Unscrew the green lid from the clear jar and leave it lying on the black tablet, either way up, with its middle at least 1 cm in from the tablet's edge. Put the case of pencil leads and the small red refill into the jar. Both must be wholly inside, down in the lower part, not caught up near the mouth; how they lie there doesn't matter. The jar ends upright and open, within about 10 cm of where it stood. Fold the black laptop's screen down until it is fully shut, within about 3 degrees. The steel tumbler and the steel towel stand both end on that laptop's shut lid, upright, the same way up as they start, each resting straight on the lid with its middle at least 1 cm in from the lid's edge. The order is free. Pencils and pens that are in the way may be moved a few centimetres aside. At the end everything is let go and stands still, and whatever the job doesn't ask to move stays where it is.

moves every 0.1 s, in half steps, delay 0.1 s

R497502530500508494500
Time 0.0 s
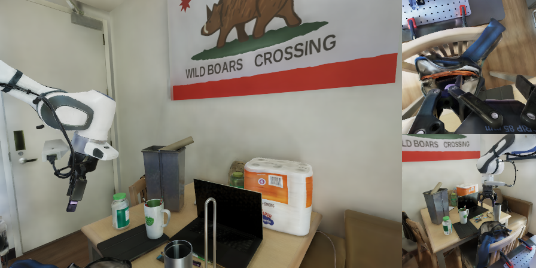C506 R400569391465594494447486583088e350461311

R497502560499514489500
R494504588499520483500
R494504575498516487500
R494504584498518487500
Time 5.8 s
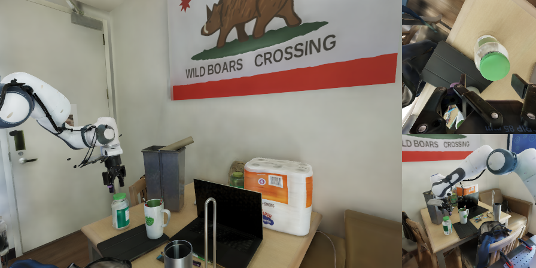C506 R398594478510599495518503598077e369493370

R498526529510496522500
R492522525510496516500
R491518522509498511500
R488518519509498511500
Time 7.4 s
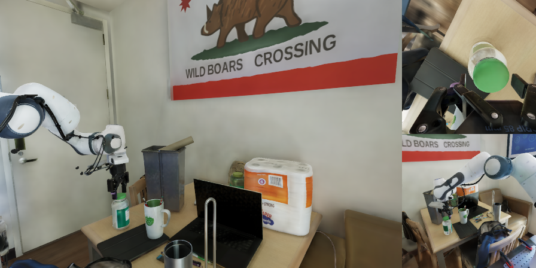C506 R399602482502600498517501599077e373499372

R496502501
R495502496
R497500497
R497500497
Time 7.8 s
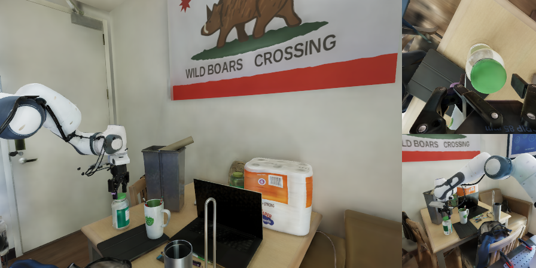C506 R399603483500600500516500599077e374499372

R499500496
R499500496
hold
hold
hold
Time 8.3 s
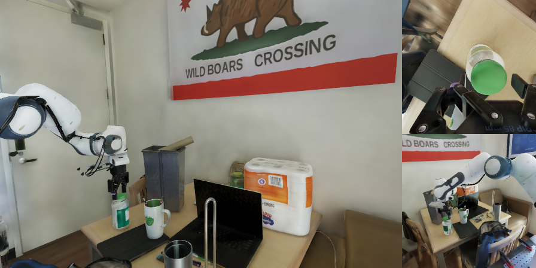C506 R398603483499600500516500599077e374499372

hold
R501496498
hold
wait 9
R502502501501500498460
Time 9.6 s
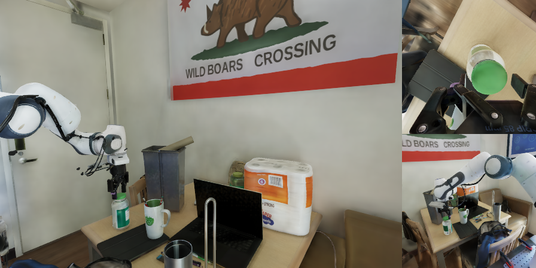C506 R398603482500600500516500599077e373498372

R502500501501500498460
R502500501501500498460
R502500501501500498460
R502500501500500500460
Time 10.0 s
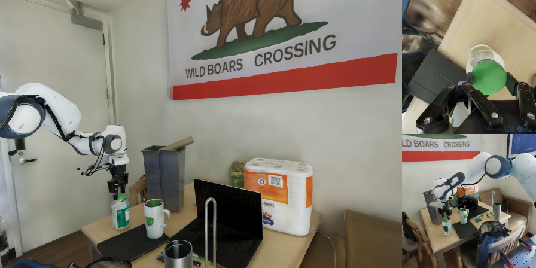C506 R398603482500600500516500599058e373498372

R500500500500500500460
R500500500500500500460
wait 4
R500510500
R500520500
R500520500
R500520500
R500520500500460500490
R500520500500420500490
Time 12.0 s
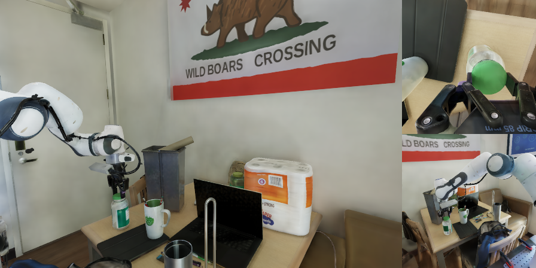C506 R398602482501600500412501548058e377498370

R505520504499404502490
R505520504499444502490
R505512504499474502490
R505504504499486502490
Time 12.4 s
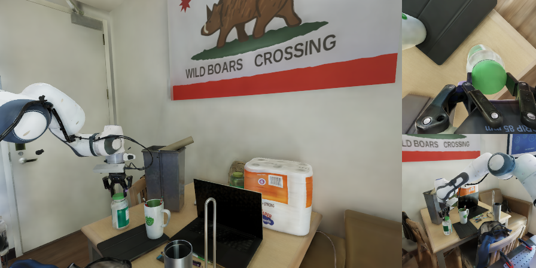C506 R398603482501600500400501503058e379498369

R506492502499492502490
R508478502
R510460501
R512442502
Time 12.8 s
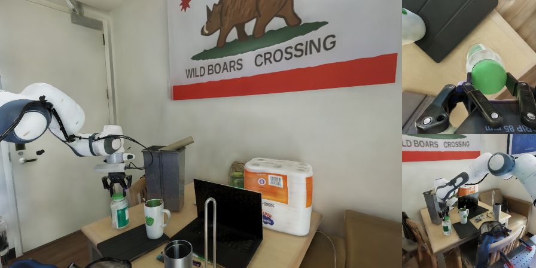C506 R397602482500600501400500500058e379498369

R511448499
R511460497
R509476498
R509488498
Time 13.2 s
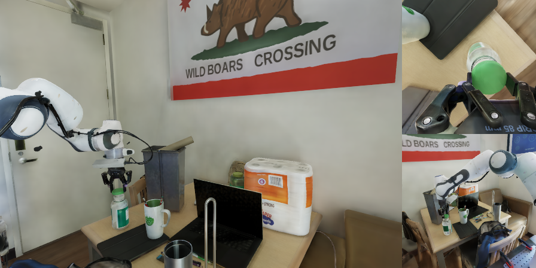C506 R397596483501600501400501499058e379496368

R509492498
R509492498
R510492501
R507494504
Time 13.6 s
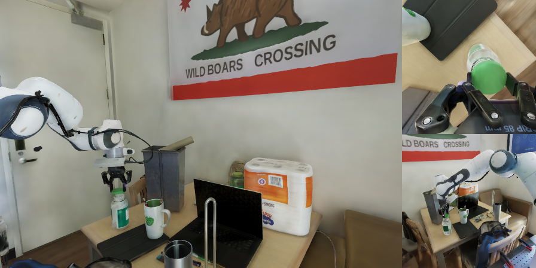C506 R398596482501600500400501499058e379496367

R504498507
R500504508
R500508508
R501508504
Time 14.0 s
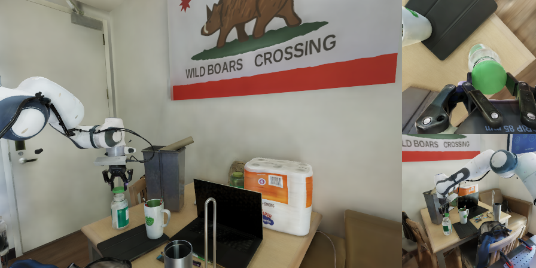C506 R398594482500600500400500499058e380496367

R501504502
hold
hold
hold
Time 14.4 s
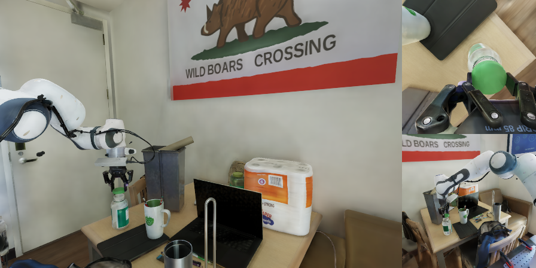C506 R398595482499600500400499499058e381497368

hold
hold
hold
R513500471500516500490
R526502443500530500490
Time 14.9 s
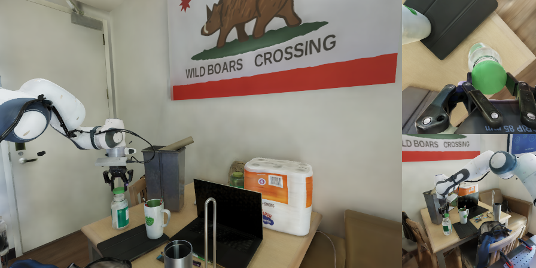C506 R398595482500600500400500499058e381497368

R527502439500532500490
R533500420500538500490
R532498409502544501490
R522496421504540501490
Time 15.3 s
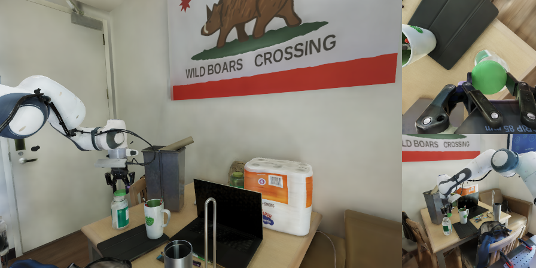C506 R403596476500600498401501512058e381494365

R522496413504542501490
R524498405506548502490
R517498417506540502490
R521502410506544502490
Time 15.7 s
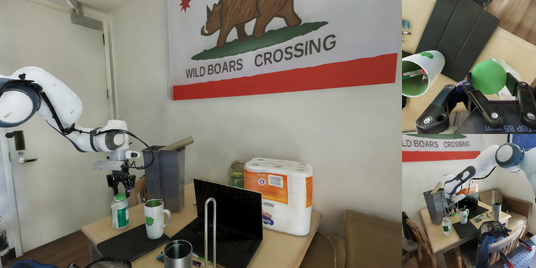C506 R408596467500600498405501530058e381488359

R524504407504550499490
R521518410504556499490
R519530416506560500490
R509548436506562502490
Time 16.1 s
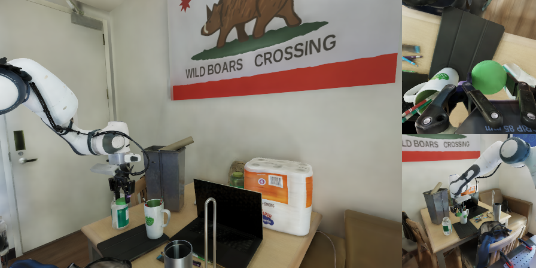C506 R413598456501600497413502549058e380483354

R502560451506562502490
R497572468506562502490
R493580481506562502490
R490592491506552502490
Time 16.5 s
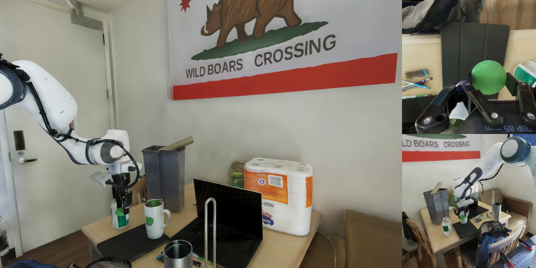C506 R415606450501600497430502571058e381483353

R490602497506544502490
R492588498506534502490
R494586498506524502490
R498580499506516502490
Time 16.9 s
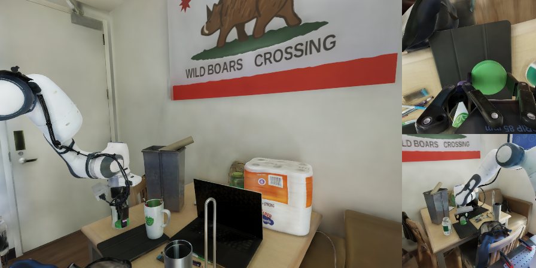C506 R414620449500600498444502583058e382488358

R500572500504512499490
R502566501504508499490
R503554503505508497490
R505536506505506497490
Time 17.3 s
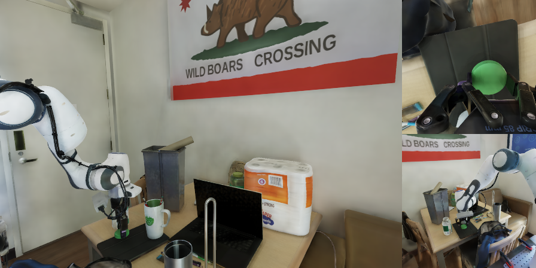C506 R413630448499600498446501584058e384492361

R507530506503506497490
R508526507503506497490
R508526507503506497490
R509526505503508497490
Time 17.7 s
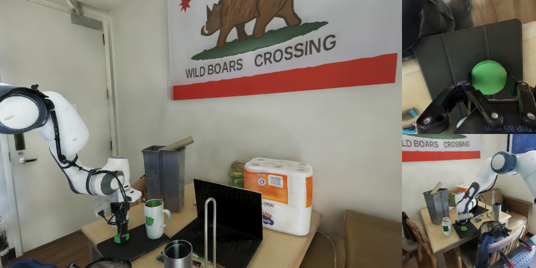C506 R413634448498600498446501584058e385495363

R509526505505508497490
R509526505505506497490
R507524504505506497490
R507520504503506497490
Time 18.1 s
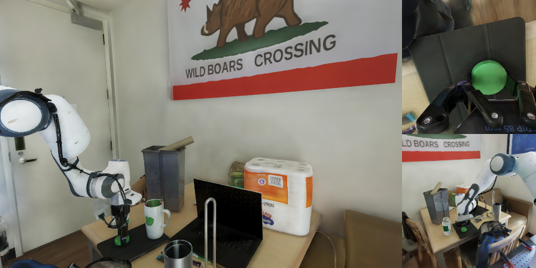C506 R413637448498600498447500585058e385496364

R507514504503506497490
R509510505503506497490
R509508505503506497490
R508506502503506497490
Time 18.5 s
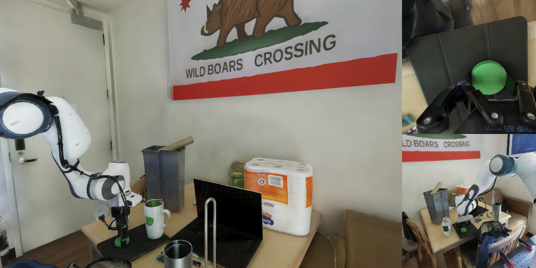C506 R413638448498600498447500585058e386497365

R508506502503506497490
R506506502503506497490
R502504501
hold
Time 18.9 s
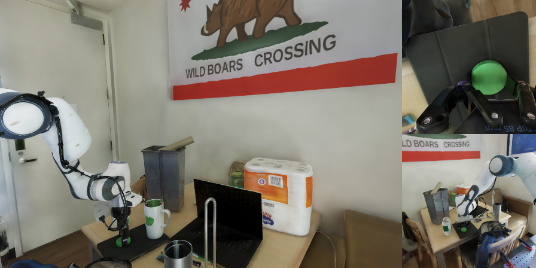C506 R414639449499600499449500586058e386498365

hold
hold
hold
R499502498502500501514
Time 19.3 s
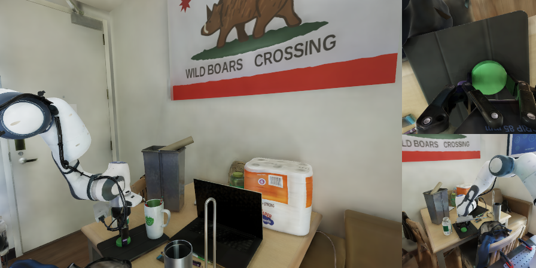C506 R414639449500600499449500586058e385498365

R499502498502500501514
R499502498502500501514
R497502495500500500508
R497500495
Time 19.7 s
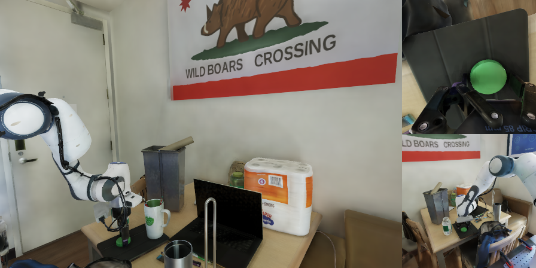C506 R414639449500600500449500586072e386498366

R497498495
R499496496
R499496498
R499496498
R499496498
R499496498
R499450498
R499404498
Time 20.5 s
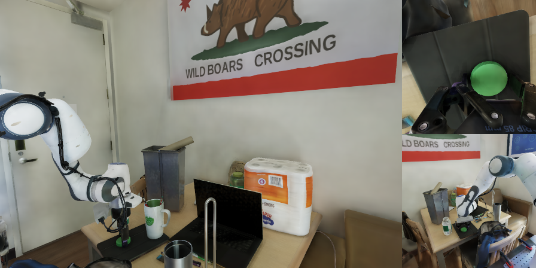C506 R414640449500600500449500586072e385497365

R502364494501494498500
R500340487501490498500
R498332480503482497460
R497336476506476495460
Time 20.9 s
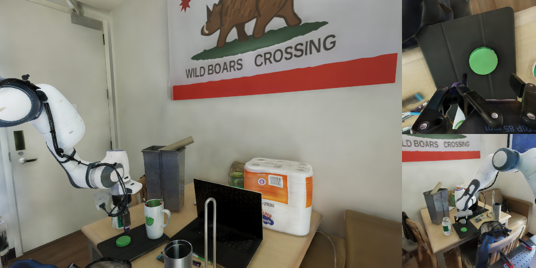C506 R416623452504600503447500585070e381489360

R498342472506474495460
R499346470506472495460
R508350473506472495460
R517352478506470493460
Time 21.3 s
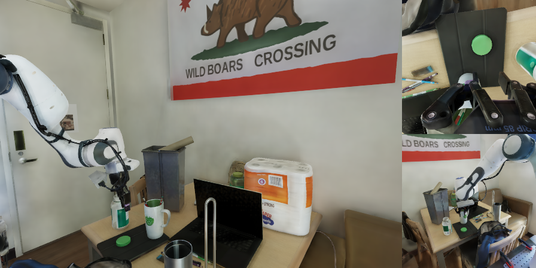C506 R418599451510599509438500578035e375478349

R539362489509468492469
R557374498511466491479
R569406506514474489488
R577436515516480490500
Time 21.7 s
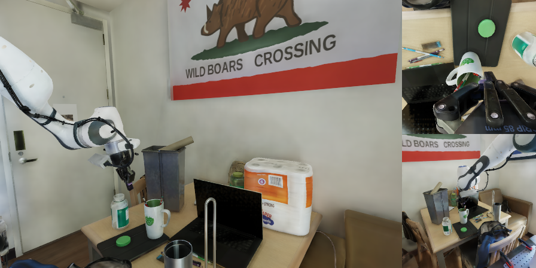C506 R426578451516597516428501569001e370471341

R581456529517484491500
R587476539519486491500
R593486545519488491500
R600494551519488491500
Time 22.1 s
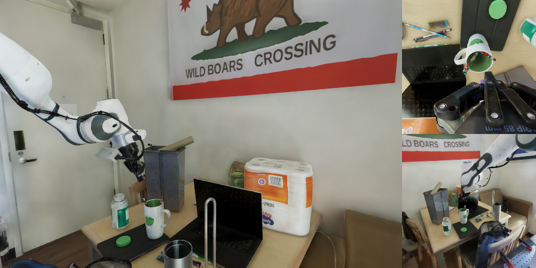C506 R437570452522594525424501564000e370470338

R575502543512490495500
R578508546512490495500
R585508551514490494500
R598506555517490491500
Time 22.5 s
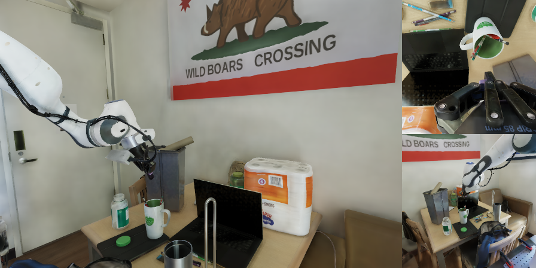C506 R447570456526591532422500562000e375472340

R581508543512492493500
R585510544512492493500
R588508547513492491500
R601506552516490490500
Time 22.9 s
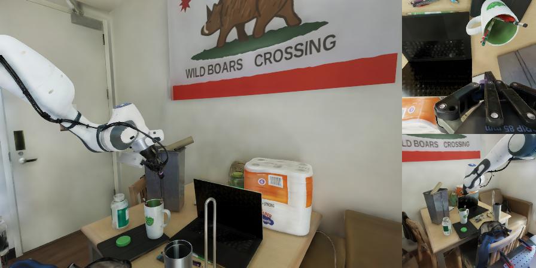C506 R458570460529588539420500560000e380476343

R583506542512492493500
R589508544512492493500
R592508547515492492500
R596506550517492493500
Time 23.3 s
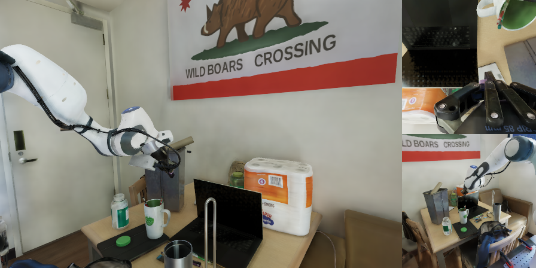C506 R468571463532584544419501558000e386481346

R581508543514492494500
R575510542514492496500
R568508539513494498500
R562504537511494497500
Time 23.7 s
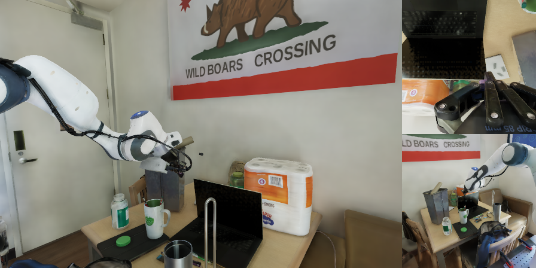C506 R478571467535580549418501557000e391486348

R559504534511494497500
R551504530511494499500
R546504527511496499500
R543504523509496498500
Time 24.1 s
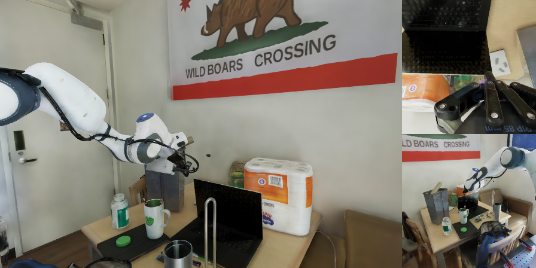C506 R484572470536577552417501555000e395490349

R542504521509496498500
R540504520508496500500
R540504520508496500500
R535502517506496500500
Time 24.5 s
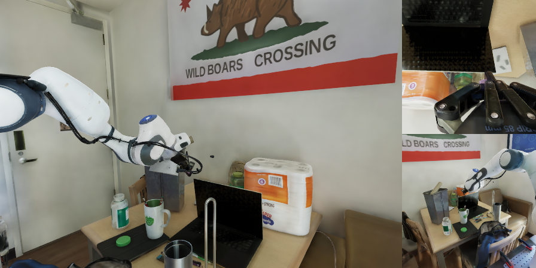C506 R487572471537576554416501555000e396492350

R529502515506498500500
R524502511506498502500
R522502511506498502500
R520504510
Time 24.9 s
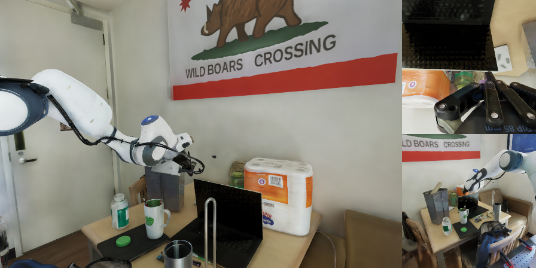C506 R488572472537575555416502555000e398493351

R520504510
R519504508
R515504507
R507502504
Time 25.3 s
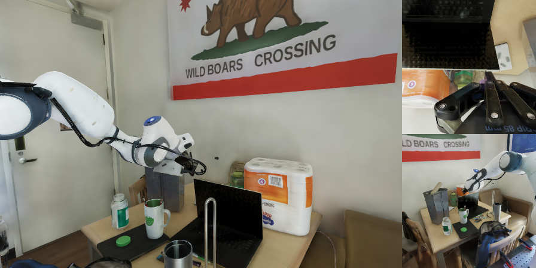C506 R490572473536575556416500554000e399495351

hold
R498498501
R496496499
R497498497
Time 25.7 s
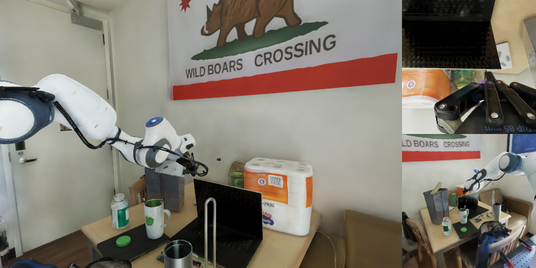C506 R491572474536574557416499554000e400496351

R497500497
R497500495
R497500495
R497500495
R497500497
R497500495
R497500495
R497500497
R497500495
R497500497
R497500495
R497500497
R517502520503500497500
R537504545509500492500
R549506559513502491500
R564512580518502489500
R575520592521502487500
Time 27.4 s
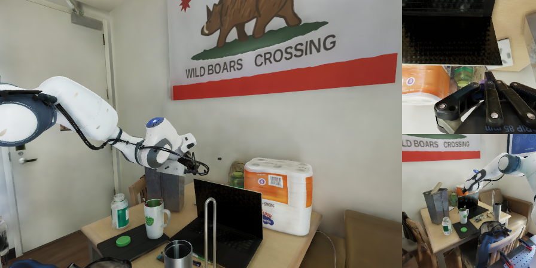C506 R493571476537572559416500554000e401499353

R575522592519502487500
R574542587518502489500
R571558582516502488500
R558550564513502491500
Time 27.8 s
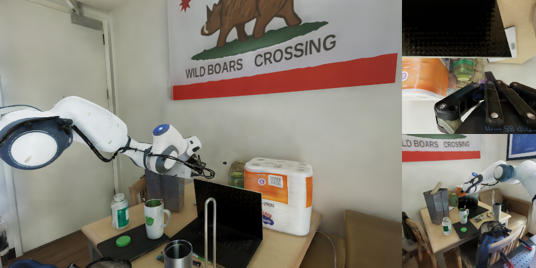C506 R500574486540566563416499554000e404512359

R548564548509502492500
R542572536506502493500
R521566498498504501500
R505560464489506507500
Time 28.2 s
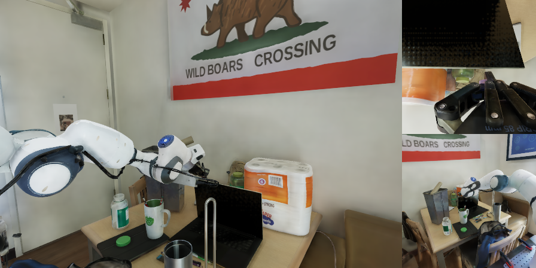C506 R504583492541563565416499554000e406526364

R496540451485506508500
R482540428479508515500
R469548409473508519500
R465552402472510523500
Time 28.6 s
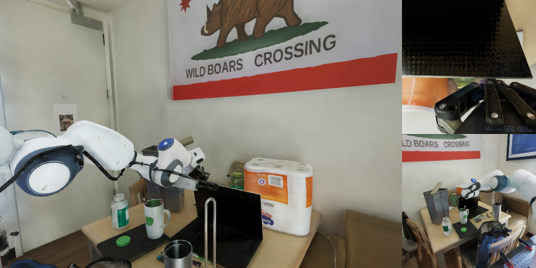C506 R503587489541566562416501555000e406524363

R460560390467510526500
R457566385467510528500
R458566391467510526500
R457570395469510526500
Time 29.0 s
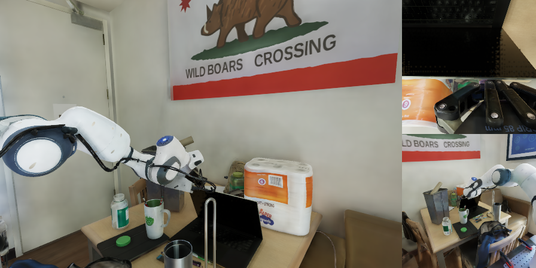C506 R499592478537577553418501557000e404514360

R457574399467510526500
R461568409470510524500
R463572414470510524500
R466578419469510526500
